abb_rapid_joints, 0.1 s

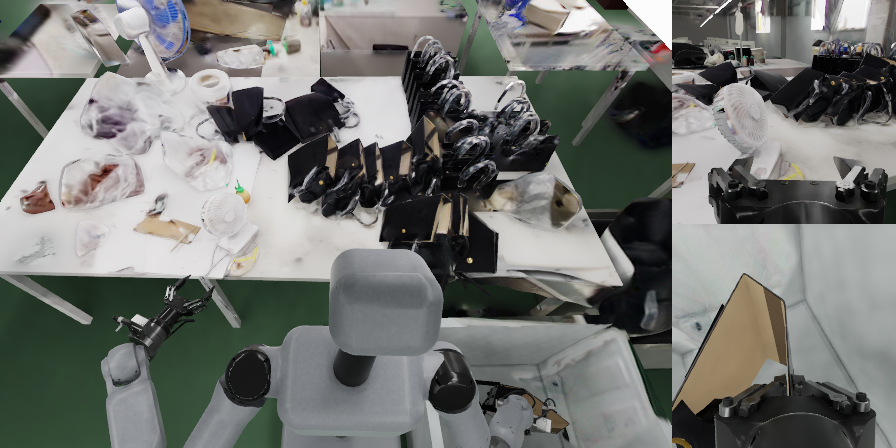R joints -93 66 61 57 98 -2 31, -20 -721 -365, -3 -51 -86, -93 32 -16, 4. L joints 127 -60 -96 -118 -56 10 51, 298 444 185, 89 -36 -27, -37 -93 1, 88. Camera -164 34 1199, 56 0 -83, 2 -100 1
T_ROB_R: MoveAbsJ [-93.0,65.7,60.5,56.9,98.4,-1.5,30.7], vmax, fine, tool0;
T_ROB_R: g_MoveTo 4.3;
T_ROB_L: MoveAbsJ [127.0,-60.1,-95.6,-117.9,-55.5,10.4,50.8], vmax, fine, tool0;
T_ROB_L: g_MoveTo 87.8;

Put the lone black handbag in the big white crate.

T_ROB_R: MoveAbsJ [-87.2,67.0,50.5,47.0,91.9,2.5,24.6], vmax, fine, tool0;
T_ROB_R: g_MoveTo 0.0;
